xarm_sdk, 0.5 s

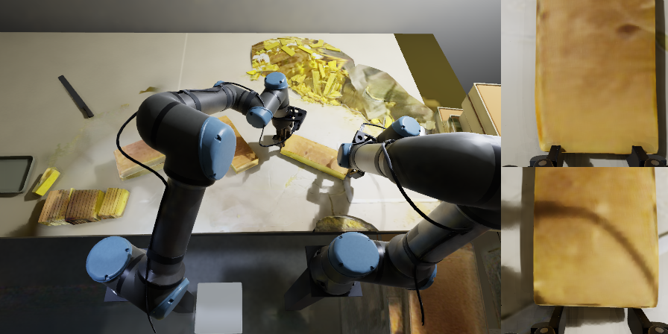R 374 -455 20, 12 22 -97, 88 -48 0, 58. L 508 -206 17, -13 -23 -96, -88 47 1, 58. Camera -187 -28 988, 51 -3 -86, -2 -100 2
right.set_servo_cartesian([373.6, -454.9, 20.4, -179.9, -14.6, 61.6])
right.set_gripper_position(558)
left.set_servo_cartesian([507.7, -206.3, 17.4, 179.5, -15.2, -117.9])
left.set_gripper_position(558)

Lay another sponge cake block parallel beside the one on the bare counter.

right.set_servo_cartesian([375.9, -451.1, 20.2, -179.9, -14.6, 61.5])
right.set_gripper_position(566)
left.set_servo_cartesian([505.2, -211.8, 17.6, 179.6, -15.2, -118.0])
left.set_gripper_position(559)
